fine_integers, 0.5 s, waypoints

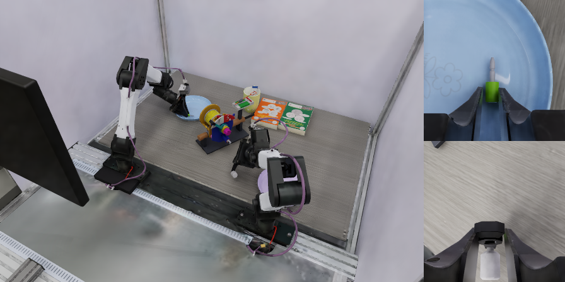R 200 -111 73, 48 61 -63, 45 -79 -42, 23. L 426 260 23, 24 -82 -52, -96 -29 2, 11. Camera -623 -412 1006, 65 33 -69, 45 -89 0
20040,-11143,7313,-23749,-3967,-8525,2283,42624,26033,2340,18705,-13636,10306,1093

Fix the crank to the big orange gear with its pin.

23393,-9177,10689,-19430,-7759,-11995,0,42623,26034,2340,18703,-13641,10308,0
